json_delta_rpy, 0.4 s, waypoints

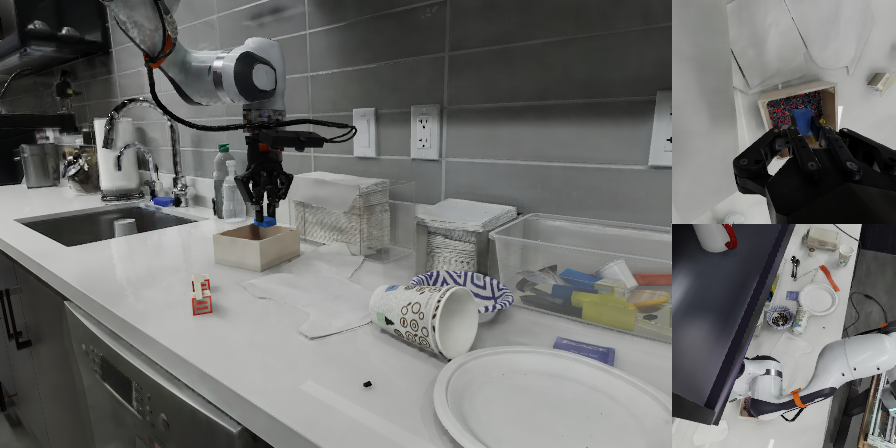R 623 281 98, -6 0 -100, -99 -9 6, 28. Camera 140 -523 288, 63 75 -22, 76 -65 -3

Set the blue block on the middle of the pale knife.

{"arm": {"position": {"x": -122.0, "y": -63.6, "z": 16.1}, "rotation": {"roll": -0.5, "pitch": 1.0, "yaw": -16.8}, "grip": 0.00}}
